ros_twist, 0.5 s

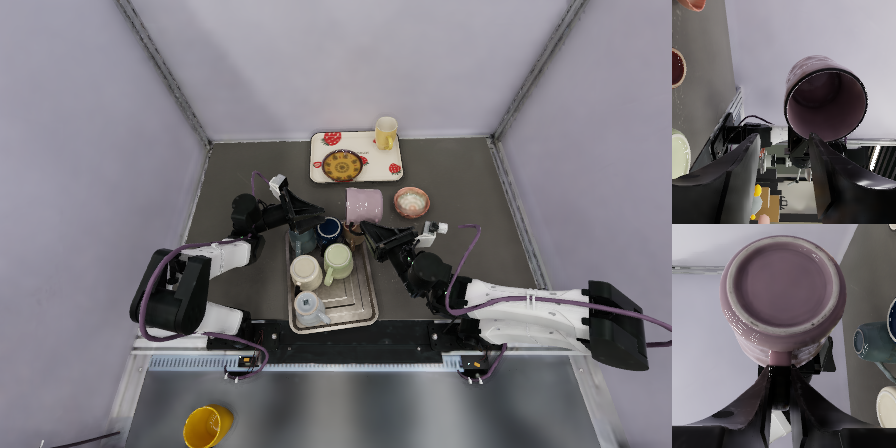R 215 -35 256, 92 40 0, 0 1 -100, 13. L 277 86 212, 36 -93 -1, 2 -1 100, 41. Camera -108 18 852, 48 3 -88, 0 -100 -4

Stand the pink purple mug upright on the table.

right_twist: {linear: {x: 0.000, y: 0.001, z: 0.000}, angular: {x: 0.00, y: 0.00, z: 0.00}}
right_gripper: {position: 0.000}
left_twist: {linear: {x: -0.002, y: -0.105, z: 0.003}, angular: {x: 0.03, y: -0.01, z: 0.04}}
left_gripper: {position: 0.040}
